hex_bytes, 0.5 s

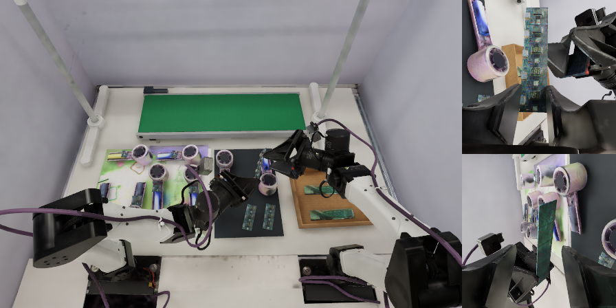R 131 674 391, -77 40 50, 42 90 -8, 53. L 70 695 326, 60 15 78, 38 -92 -11, 27. Camera 851, 1 86 52, 100 -2 0

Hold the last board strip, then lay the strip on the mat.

7DA73F8E53B388D65160775D71C7919B487FC50FFF
